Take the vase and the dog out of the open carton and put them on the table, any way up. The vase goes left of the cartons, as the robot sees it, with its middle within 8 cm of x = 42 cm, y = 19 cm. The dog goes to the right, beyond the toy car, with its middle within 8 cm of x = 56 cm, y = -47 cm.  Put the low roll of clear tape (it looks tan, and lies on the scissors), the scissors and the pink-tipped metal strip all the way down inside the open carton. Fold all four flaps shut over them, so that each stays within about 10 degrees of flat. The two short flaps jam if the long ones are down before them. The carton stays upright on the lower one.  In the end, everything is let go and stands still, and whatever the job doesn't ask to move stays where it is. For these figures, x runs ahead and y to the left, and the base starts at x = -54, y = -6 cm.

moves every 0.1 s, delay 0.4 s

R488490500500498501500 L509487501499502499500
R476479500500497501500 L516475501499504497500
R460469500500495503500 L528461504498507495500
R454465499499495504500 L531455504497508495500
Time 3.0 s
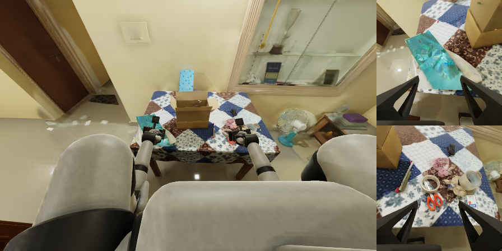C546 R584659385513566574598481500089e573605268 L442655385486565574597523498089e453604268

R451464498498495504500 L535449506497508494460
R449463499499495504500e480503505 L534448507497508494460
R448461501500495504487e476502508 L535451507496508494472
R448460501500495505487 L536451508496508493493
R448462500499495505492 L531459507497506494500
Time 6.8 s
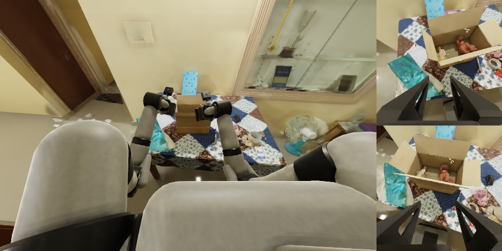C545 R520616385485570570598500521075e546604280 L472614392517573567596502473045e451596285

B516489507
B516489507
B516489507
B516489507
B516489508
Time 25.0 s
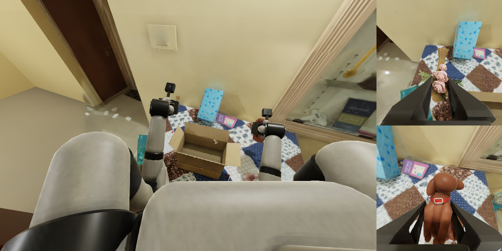C547 R609632365526568569596492472053e565610258 L483602380517557580597505477029e470605268

B520499507
B519499507
B519499507
B519499507
B519499507
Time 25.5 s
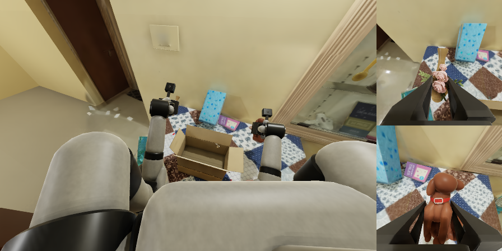C546 R605630372526568569596492472053e562608264 L478600386516557581597505477029e467603274

B519499507
B519499507
B519499507
B519499507
B519499507
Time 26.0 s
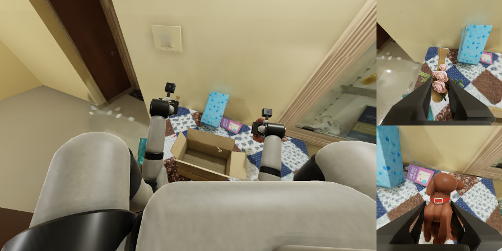C546 R609627376526568569595492471053e565605269 L483597391517557580597505476029e470600279

B514500504
B509500502
B505500501
hold
hold
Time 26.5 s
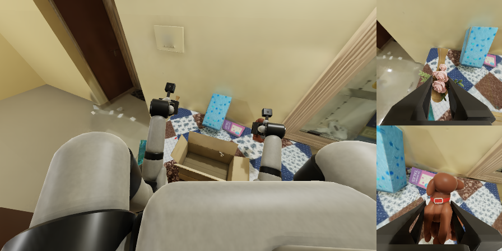C546 R605631372526568569596492472053e561609264 L478601386517557581597505477029e466604274

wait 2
R514507496498506501490 L497515497497502499500
R528514492497511502490 L494530495494504498500
R544522487494517505490 L490548494488506499500
R548528484491519507490 L490561492484507501500
R546531483490518509490 L491563492482507502500
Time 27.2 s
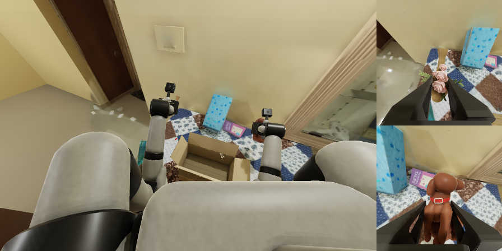C546 R607631370527568568595492470053e562608264 L481601386518557580597504475029e466603274

R541533483490515510490 L492557494482506503500
R535537482490510510490 L495555495482504505500
R530541481491505510490 L499557493482503505500
R524547481492499507490 L502557490483502503500
R521549481492494503490 L503556490485500501500
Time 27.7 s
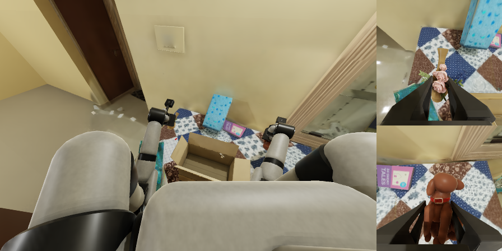C546 R630645361537580548583495444053e564603274 L476629382525576560594497465029e460602274

R512541487495492501490 L509553490488499497500
R505531493497491500490 L512552488490499493500
R503518498499492499490 L510541489493498490500
R503512499499494499490 L507530491495498490500
R503505499500497499524 L507517496498499492500
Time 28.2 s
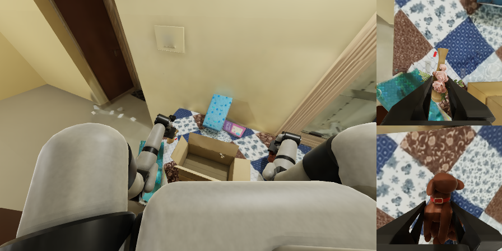C546 R642670351528591532582495443053e575597280 L474660377521592533593491465029e460597282

R501502499500499500524 L508511498499500494500
R499503497500500501517 L506504501500500496524
R499504497 L505501500500500498524
R499504497 L504500499500500498515
R499504497 L504501499
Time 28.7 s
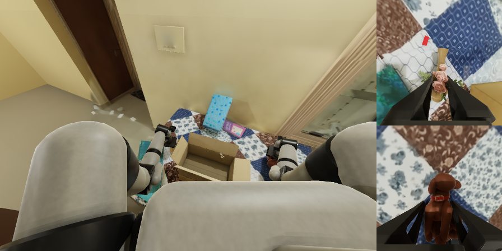C546 R643677350526591533587492452066e579595280 L476678372531592524592477469029e464596285

R500502498 L503500500
R500502498 L503500500
R499502498 L502500500
R499501499
hold
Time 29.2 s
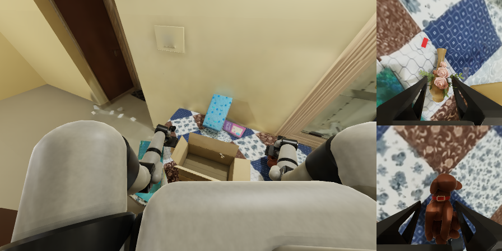C546 R643677350526591533587492452075e579595280 L477678372533591524592475469051e464595286

hold
hold
R499493499 L499491498501500500500
R498487498501499499500 L497483497502500499500
R495479497502496499500 L492472495504500500500
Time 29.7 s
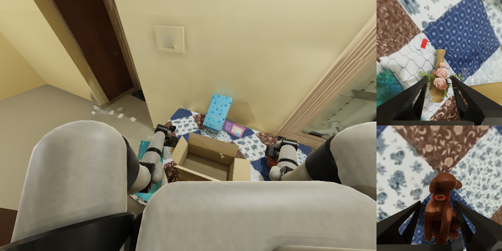C546 R643677350526591533587492452075e579596279 L477678372534591524591474469051e464596285

R491477494502494500500 L490465493506500500500
R485476489500488500500 L491459490507502500500
R482475486499483500500 L490456488507502500500
R476479482498478501492 L489450487509503500500
R469484479497474502492 L489446486511503499500
R460491475495473502485 L487444483512504501494
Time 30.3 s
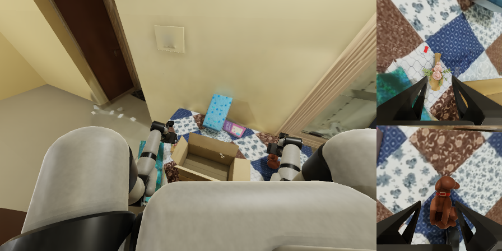C546 R640667350522589539591495458075e579601270 L476663372536587533591475467051e459600277

R457495472494473501485 L490443480513505501494
R452498470494473501485 L495455480511506502488
R450500469494473500486 L496468481509505503488
R457502475495478500491 L499487487503503502488
R466503479496483500500 L499499494500501501488e492497496
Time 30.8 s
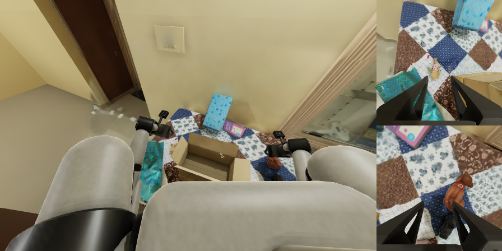C546 R623656343501590543600498501058e589603248 L472634366541578548588481456047e448603264

R483501489498491499500 L499502499499500500488
R494501496499497500500 L495501501500499502488
L496500502501499502489
L496500501501499502491
L498500501500499501494
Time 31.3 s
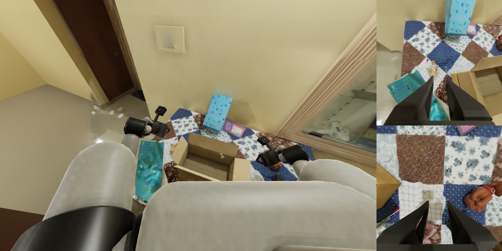C546 R602656331486593533593500538040e598598234 L472623360544573552585486449022e443602256

hold
hold
hold
B497505495
B494508490
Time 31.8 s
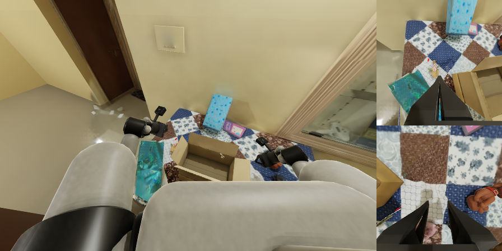C546 R601656331485593533592501539040e598597233 L471623360543573553585487449000e442602256

B491512485
B489514484
B488515483
B488515483
B488515484
B488515484
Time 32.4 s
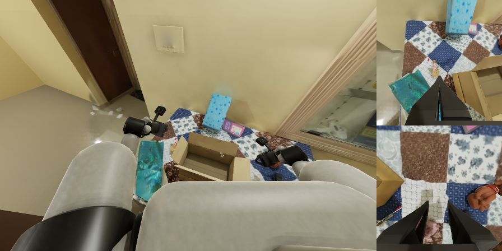C546 R600656331485593533592501539040e597598234 L469623360542573553586488450000e441603255

B488515484
B488515484
B488515483
B488515483
B488515483
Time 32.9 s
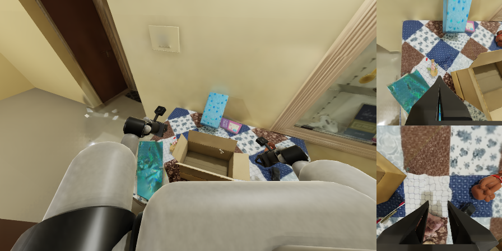C547 R602657326485593533592501540040e600599228 L472624354542574554586487451000e444604249

B488515483
B488515484
B488515484
B488515484
B488515484
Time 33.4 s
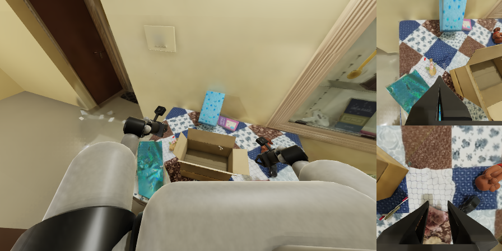C546 R604652330485593533592501539040e601593233 L473619359542574553586487450000e445598254

B487515483
B487515483
B487515483
B488515484
B488515484
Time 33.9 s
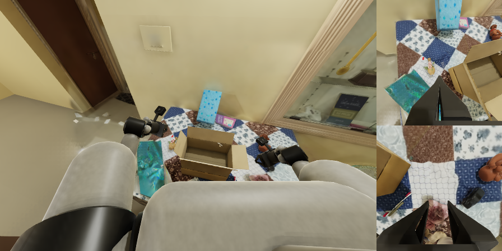C545 R597652332486593533592501539040e593593234 L467619362542574553585487449000e437598257

B488515484
B488515484
B488515483
B488515483
B488515483
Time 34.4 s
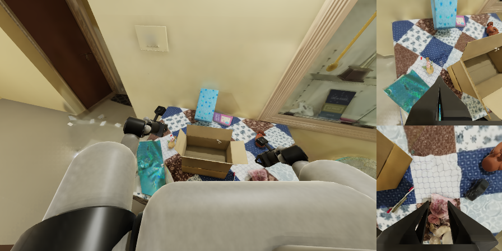C546 R600655331485593533592501540040e598596234 L470621360542574553586487450000e442601255

B487515484
B487515484
B487515484
B488515484
B488515483
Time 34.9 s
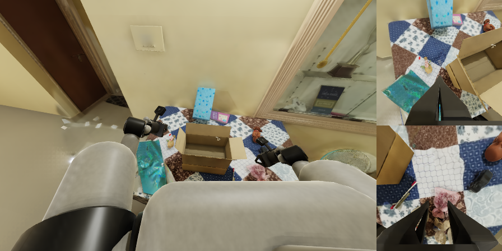C547 R601660327486593533592501539040e598601230 L471627358542574553585487449000e442606253

B488515483
B488515483
B487515484
B487515484
B487515484
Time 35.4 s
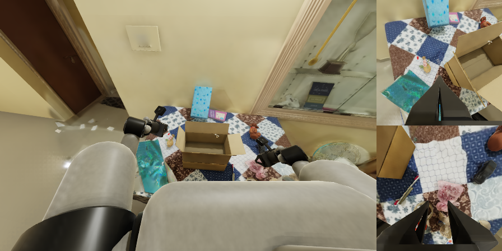C546 R598653334485593533592501540040e596595237 L468620363542574553586487450000e440600258

B488515484
B491511488
B494508494
B497504497
hold
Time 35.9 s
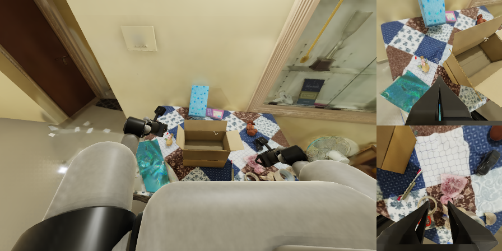C546 R602656327486593533592501539040e599598231 L472623357542574553585487450000e443603253

hold
hold
R493505488499495499500
R487510477497490499500
R479519460495485497500
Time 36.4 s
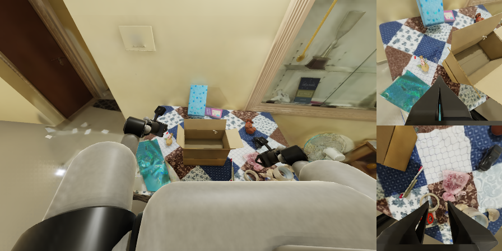C546 R602656336485593533592501540040e601597238 L472623364541574554586487451000e444602259

R476520453494483495500
R479517458495486495500
R486513468497490495500
R494507484499494496500
R499502495500498498500
hold
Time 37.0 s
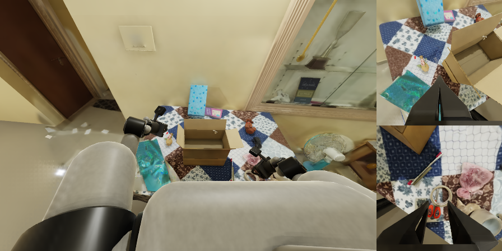C546 R593662321482596523581501559040e603593229 L472623364541574554586487451000e444602259

R502500501
hold
R502500501
hold
hold
hold
